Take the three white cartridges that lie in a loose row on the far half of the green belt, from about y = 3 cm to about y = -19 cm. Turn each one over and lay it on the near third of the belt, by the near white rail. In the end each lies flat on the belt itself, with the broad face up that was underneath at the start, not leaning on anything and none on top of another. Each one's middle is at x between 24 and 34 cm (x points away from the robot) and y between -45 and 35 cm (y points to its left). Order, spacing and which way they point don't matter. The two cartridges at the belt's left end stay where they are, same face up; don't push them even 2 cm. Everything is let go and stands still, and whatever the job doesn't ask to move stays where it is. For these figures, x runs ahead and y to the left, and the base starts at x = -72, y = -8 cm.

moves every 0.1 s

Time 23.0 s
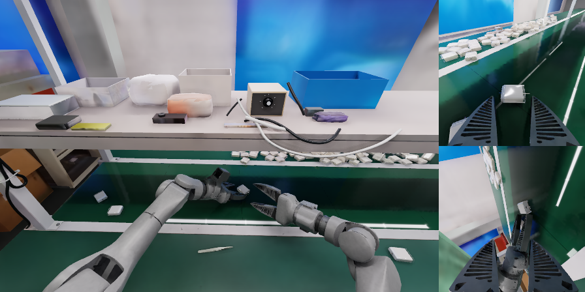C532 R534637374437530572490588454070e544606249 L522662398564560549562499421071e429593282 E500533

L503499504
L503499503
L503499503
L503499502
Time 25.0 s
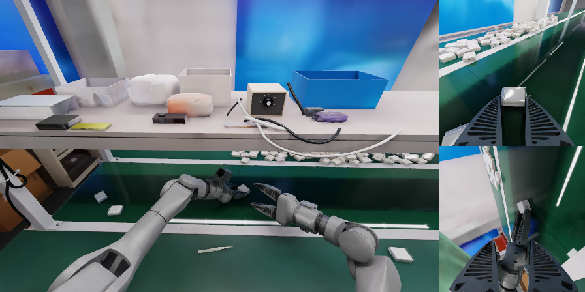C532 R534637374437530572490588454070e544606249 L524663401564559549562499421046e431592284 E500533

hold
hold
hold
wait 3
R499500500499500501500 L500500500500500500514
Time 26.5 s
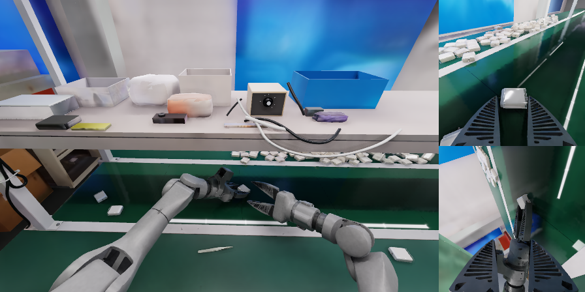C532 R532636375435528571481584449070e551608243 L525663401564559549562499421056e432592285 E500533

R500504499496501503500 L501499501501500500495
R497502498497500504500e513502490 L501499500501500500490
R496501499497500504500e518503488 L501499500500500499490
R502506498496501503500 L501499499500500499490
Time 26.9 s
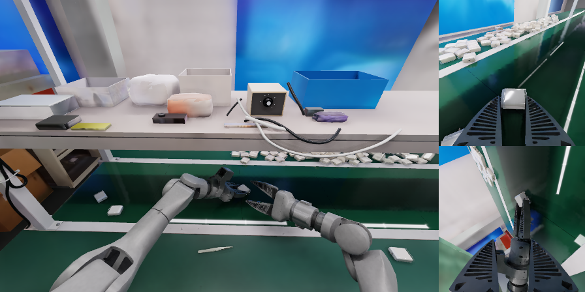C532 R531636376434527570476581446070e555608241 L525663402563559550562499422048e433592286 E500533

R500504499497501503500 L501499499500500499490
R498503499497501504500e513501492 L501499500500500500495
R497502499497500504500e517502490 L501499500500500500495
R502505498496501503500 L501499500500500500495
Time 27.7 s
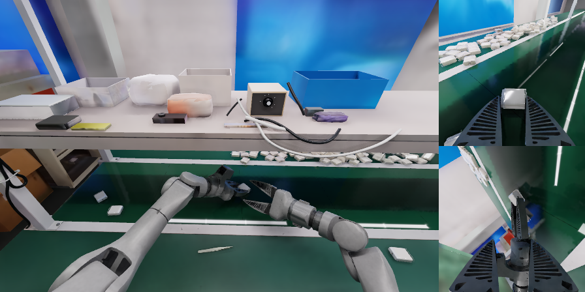C532 R529636376432525569468574441070e562609238 L525660401564558550562499422048e431593284 E500533

R500503499498500502500 L493489494499499494500
R498501500498500503500 L493490492499499492500
Re512500495 L496493495500499495500
R498500500499500502500e515500494 L497494494500499494500
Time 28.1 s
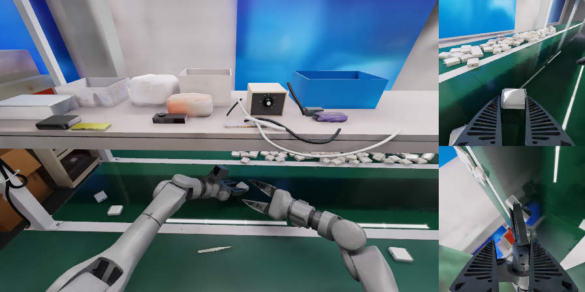C532 R528635377431524568465572439070e564609238 L523656399568553551563493423048e429595280 E500533

R502503499498501501500 L495490493499498491500
R500503499497501502500 L493489492499498489500
R498501499498500503500 L494489491499498488500
R499500500498500503500e511499497 L494490491499498488500
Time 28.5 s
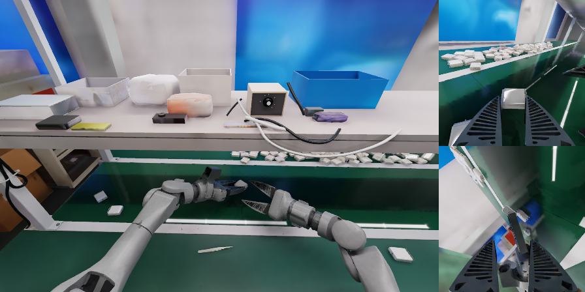C532 R527636376430524568463569438070e566609237 L521651397574543552563482425048e427597274 E500533

R499500501498500503500e513499497 L494491491499499490500
R501501501498501502500 L494491492498499489500
R500501501498501503500 L494489493498499488500
R498499501498501503500 L494492493499499489500
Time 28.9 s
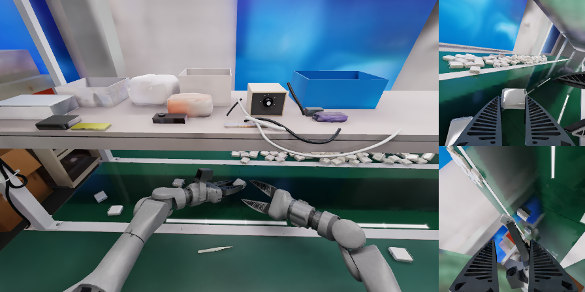C532 R527636377430523568460566436070e569609237 L519646394579532552561471426048e425599269 E500533

R497500501497500503500 L494492492499500489500
R496499500497500503500e507499500 L494492492498500488500
R497499501498500503500e508499500 L494493494498499490500
R500496502498500502500 L494492493498500488500
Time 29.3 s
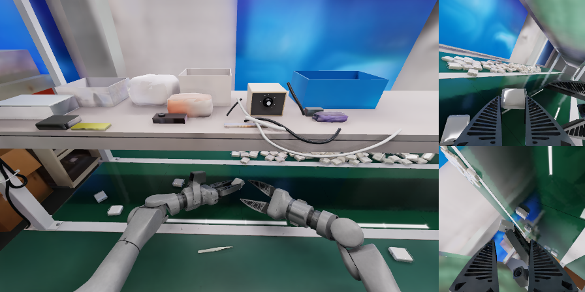C532 R526636377429523567458562434070e570609237 L517643391583520552555460427048e425600266 E500533

R499494502497500503500 L492488491497500485500
R497490502497500504500 L491489491496500484500
R497489502498500504500 L492489491497501483500
R497489502498501504500 L492490492497502483500
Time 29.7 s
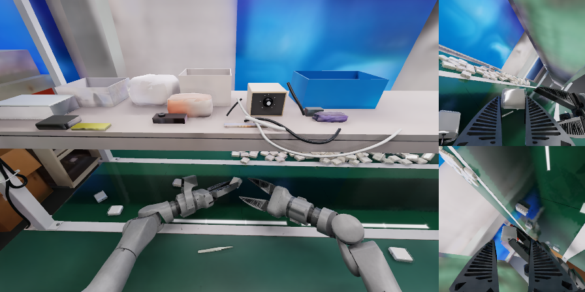C532 R525633377428522566455558432070e569609238 L514638387587503550543444429048e426601266 E500533

R498490502497501504500 L492488494497502484500
R499492501497500503500 L493488496498502486500
R500494502498500503500 L493490497498502488500
R501494503 L495494500499501493500
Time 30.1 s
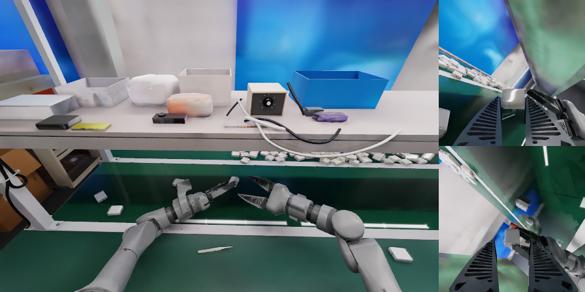C532 R524630377427521565453554430070e569609238 L512634384588489547529435430048e427600270 E500533

R502497502 L498497502
R502499501 L499497502
R502499501 L499498501
R502499501 L499498501
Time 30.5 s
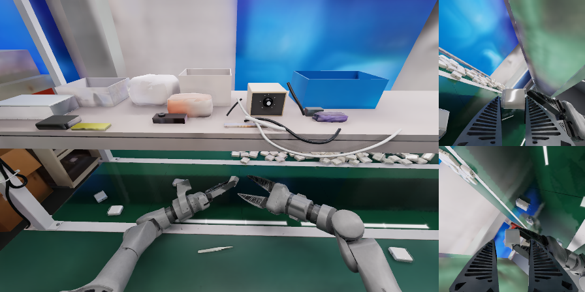C532 R524630378427520565453554430070e568609238 L512634384588488547529435430048e428599271 E500533

R502499501 L499498501
R502499501
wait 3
R496501504
R491502508
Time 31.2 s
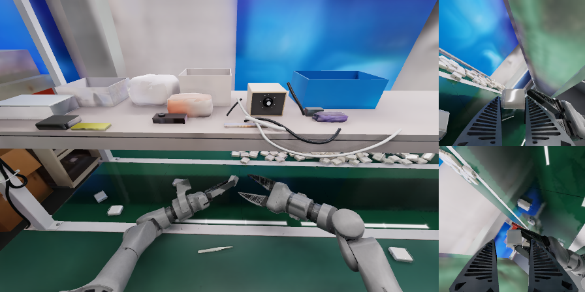C532 R524630379427520566452554431070e569609239 L512633384587488547529435430048e428599271 E500533

R487505509
R490504506
R490504506499500499500
R487505507
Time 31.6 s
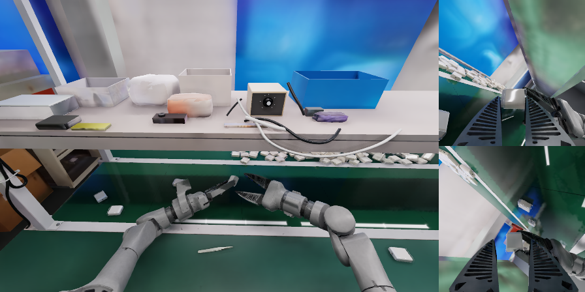C532 R521631382428521566452554431070e567609242 L512633384587488547529435430048e427599271 E500533

R485504508 Le493497501
R490504505 Le492497501
R491504505499500500495 L497504500
R488505506499500500495
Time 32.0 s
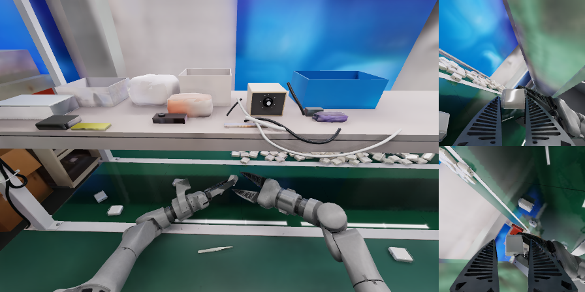C532 R518632385428521566452553431067e565609244 L512633385587487547529435429048e426598271 E500533

R488504506500500500490 L502502499
R491503504500500500490 L501502499
R493502501500499500490
R495503499500499500490
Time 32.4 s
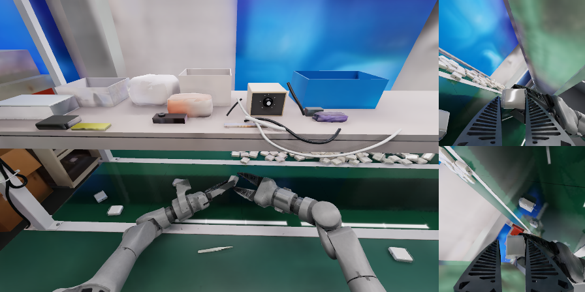C532 R516632387428521566451553431051e564609246 L512633385587488547529435430048e426598272 E500533

R496502498500499500490
R496501498500499500490
R497501499500499499490
R498500500500500500490
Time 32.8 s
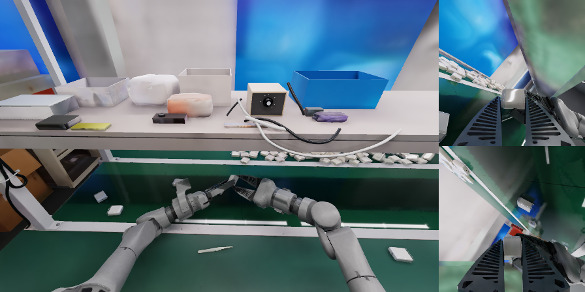C532 R515633386428521566452553430038e564609246 L512633385587487547529435429048e426598272 E500533

R499500500500500500490 L500502498500500501524
R499500500500500500495 L500502498500500501524
R499500500500500500495 L497502496499500500510e492497499
R500500499500500500495 L494503495e490497499
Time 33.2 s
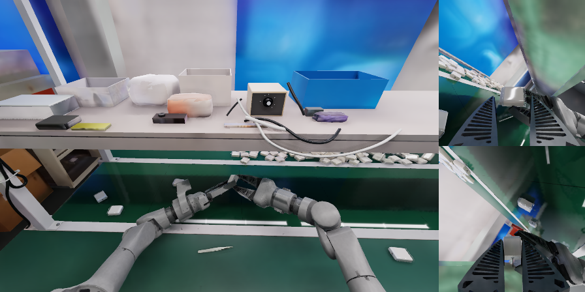C532 R515633387428521566452553430037e564609246 L512633384587488547528434430068e425598271 E500533

R503501498503499495505 L488503497
R505502497507499490500 L490502496
R508502495510499486500 L491501496
R508504492510498485500 L490501497
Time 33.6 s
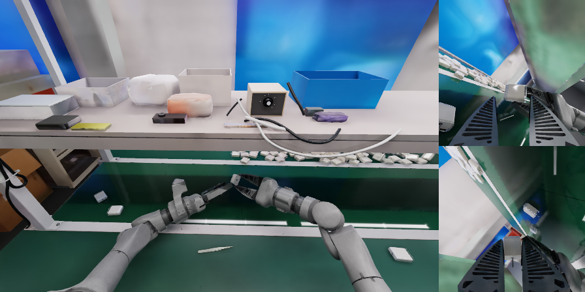C532 R519632387431525568461567437037e567609244 L508635382588488547529435430066e422597270 E500533

R510505491510497484500e519499490 L490502498501498502500
R510505491510497484500e519498490 L490504499501496505500
R512506491510496483500 L491505498500495507500
R511506490509496483500 L491507497500495509500e485502474
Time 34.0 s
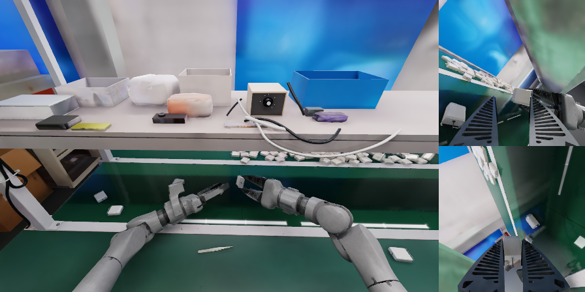C532 R524633386435530570481582447037e574608241 L504636383585494552538438431066e419599264 E500533

R511506490509496483500 L492508497500495509500e486501476
R511506491509496484500 L492507497500495509500
R512507491509496484500 L493507498499495509500
R513507491509496483500 L494509499499495510500
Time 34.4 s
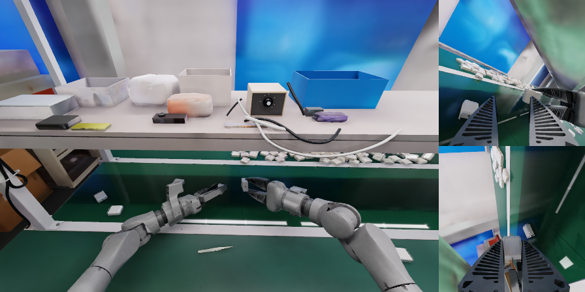C532 R529634384440536572504591458037e580607238 L501639384581505558551443435066e415599256 E500533

R513506491509495483500 L495510500500495510500
R514506492509495483500 L495509500500495510500
R514507492508495483500 L494508501500495510500
R513507492508495483500 L495508502499496510500
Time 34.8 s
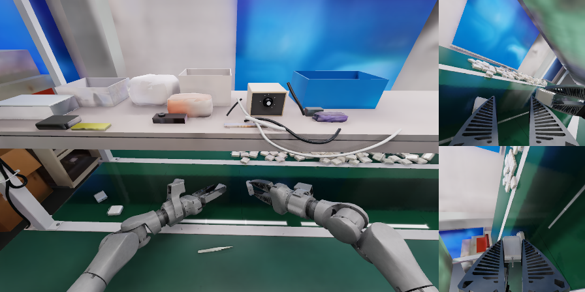C532 R534635382445540573528591471037e586605236 L499642385575516564562451439066e413599251 E500533

R514507492508494483500 L496509503499496510500
R514508492507494483500 L496508503500496510500
R514509492507494482500e511495494 L498508502500496510500
R512509492507494482500e510495493 L498509502499496510500
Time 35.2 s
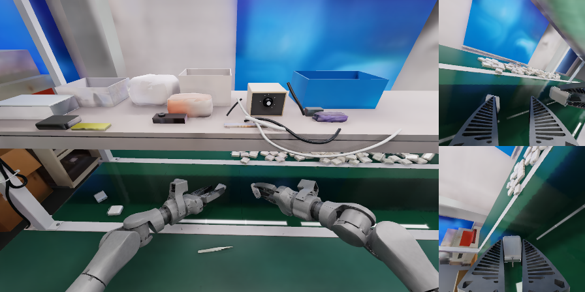C532 R540637380450545574552584484037e592603234 L496645387568526569572460444066e413599249 E500533

R511509492507494483500 L499508503499496510500
R512510491507493483500 L499508504499496510500
R510512490506492483500 L500507503499497510500
R509513490505492483500 L500506504499497510500
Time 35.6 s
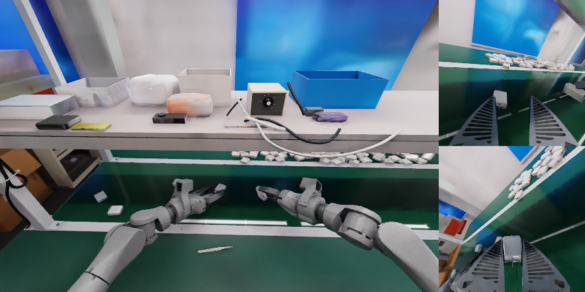C532 R545639379455549575572570498037e597600232 L495649389559537572580470449066e413599249 E500533

R509513490505492483500 L500504505499497510500
R509513490506492483500 L500503505499497510500
R509514491506492483500 L500502505499497510500
R510514492505492484500 L500501505499497510500
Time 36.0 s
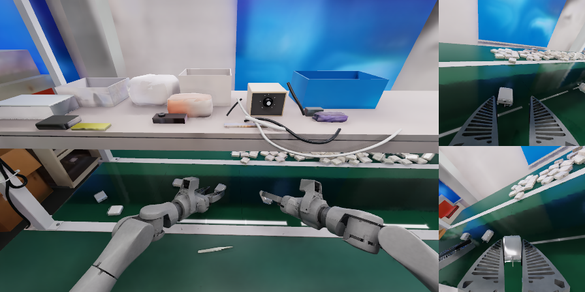C532 R549642377459552575586550513037e603596231 L495652390550546573586480453066e415600252 E500533

R510514493505492484500 L500500505499497510500
R510514493505492483500 L500500504499497510500
R507513493505492483500 L500500504498497510500
R507513494505491483500e509493498 L500499504498497510500
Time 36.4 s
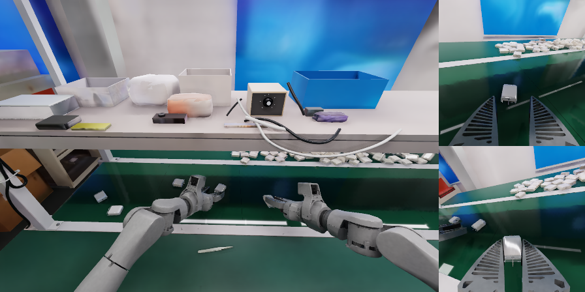C532 R553646376464555575593526526037e608592231 L494654391540555574590492458066e418600256 E500533

R506512494505491484500 L501498505499498509500
R504513493504491484500 L501498504499498508500
R503511495504491486500 L500498504500499505500
R504508498504492488500 L500497504
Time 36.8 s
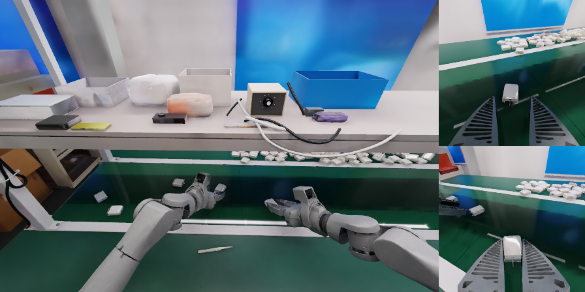C532 R554651374466558574592504539037e611589231 L495654392534559573591499459066e421601260 E500533

R504507499503496493500 L499499503
R504508499 L499500503
R503509498 L500500503
R503510497 L500499503
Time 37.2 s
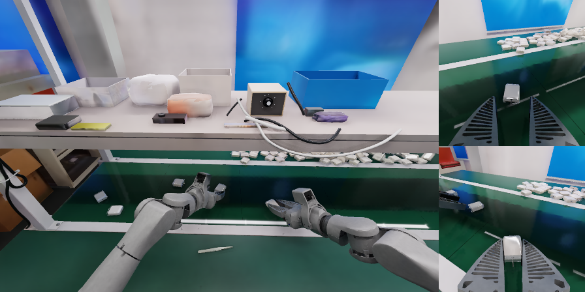C532 R555652374467557575591500541037e612588232 L495655393533559573591499459066e421600260 E500533

R502509497 L500499502
R502509497 L500499502
R502507497 L500499502
R501507497 L500498502
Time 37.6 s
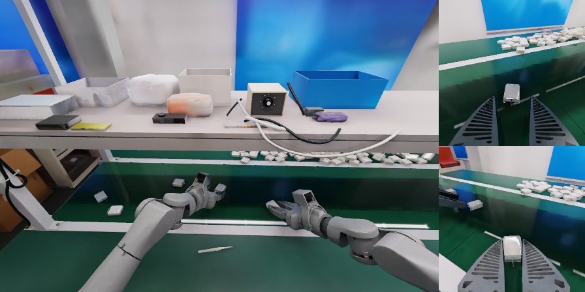C532 R556654374467557575591500541037e612589231 L495655393533559573591499459066e421600261 E500533

R501508497 L500498502
R501508497 L500499502
R501507497 L501499502
R501506498 L501499502
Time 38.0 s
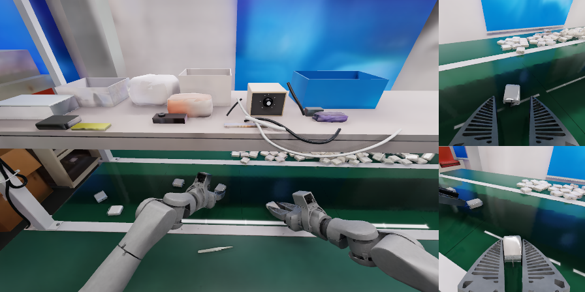C532 R556656374467557575591500541037e612589231 L495655394533559574591499459066e421600261 E500533

R501506498
R501506498
R500505498 L500500501
R500505498
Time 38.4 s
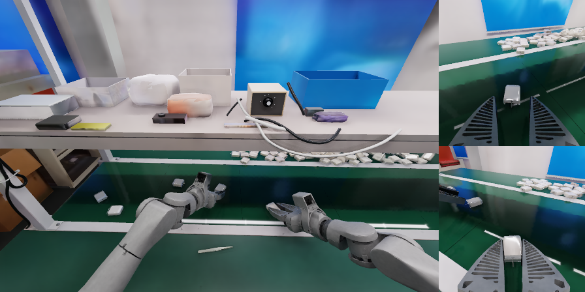C532 R556657373467557575591500541037e611589231 L495655394533559574591499459066e421600261 E500533

R500505499 L500500501
R501505499 L500500501
R501504499 L500501501
R501505499
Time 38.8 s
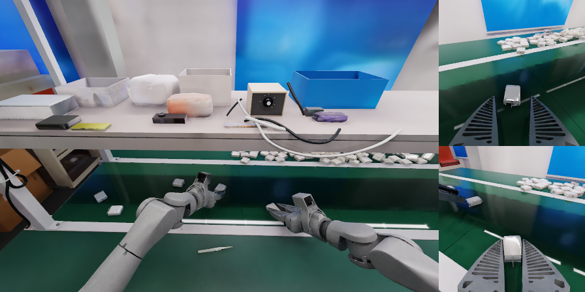C532 R556658373467558575591500541037e611589231 L495655394533559574591499459066e421600261 E500533

R500505499
R500504499500500500525
R500503499499500500525
R501503498499500500515
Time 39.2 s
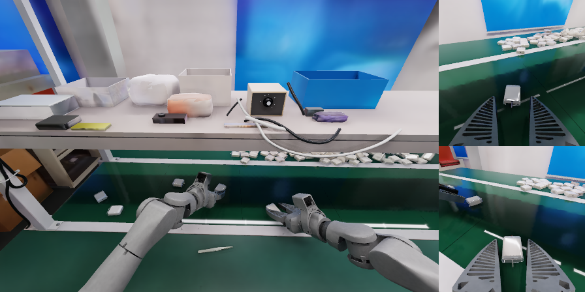C532 R556658374467557575591500541059e611590231 L495655395533559574591499459066e421600262 E500533

R500503498
R501503498
R501503498
R500503498
R500502498
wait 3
R502497496 L502503505500504499500
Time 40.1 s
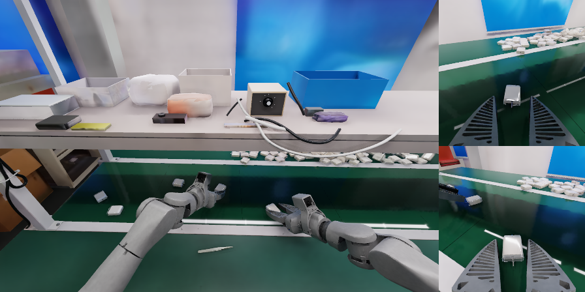C532 R556659373466558574591500541060e611589231 L495656395534559573591499458066e421600262 E500533

R504492492 L503506511500509499500
R504491495 L498504510500507500500
R504492494 L497502509
R505489493 L502504506
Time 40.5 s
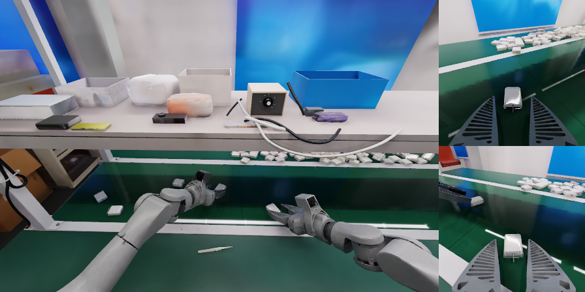C532 R557656370466558574591501541060e613587229 L496658398540559571587499451066e418597267 E500533

R505488491 L504505506
R504493493 L503502504
R499496497499503504512 L503503507
R494495501497506509512 L505506509
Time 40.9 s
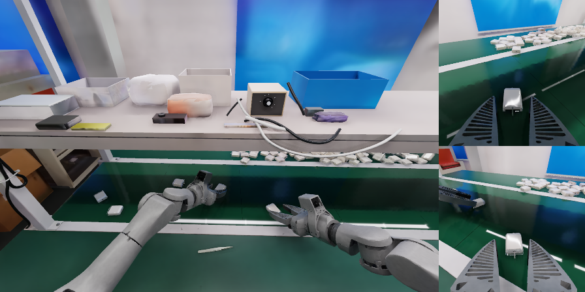C532 R557654368466558574592505539067e614586226 L497660401540559570587499451066e420597269 E500533

R490493504496508514507 L506507511
R489491505496508516500 L506507511
R491490507496509516500 L504505510500499500495
R490490507495509516500 L503504508500499500495
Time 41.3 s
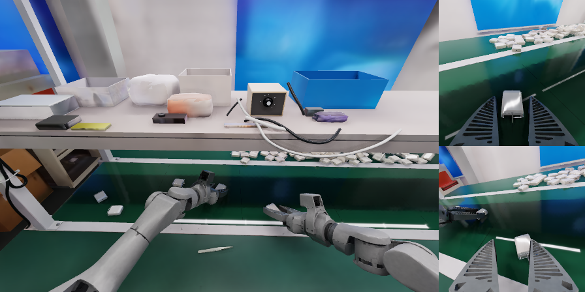C532 R552652368461555573592529527071e609590225 L499663404540559570588498452062e423596272 E500533

R491490507495509516500 L502502504500500500490
R491490507495509516500 L500500502500500500490
R491491507494508517500e479515500 L499499501500500500490
R491491507494508517500e479515501 L499500500500500500490
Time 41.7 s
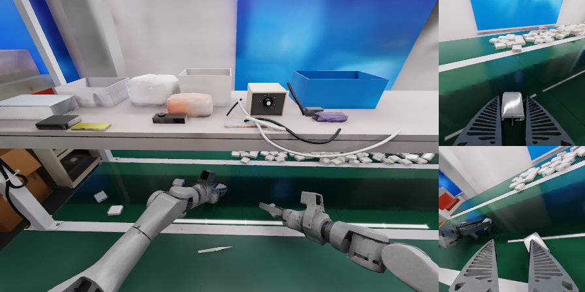C532 R548649369456552573584552514071e602595225 L500663405540559570588498452047e423596273 E500533

R489491507494508517500 L499500500500500500490
R490491507494508516500 L499500500500500500490
R491491507494508516500 L499501500500500500490
R491491507494507516500 L499501500500500500490
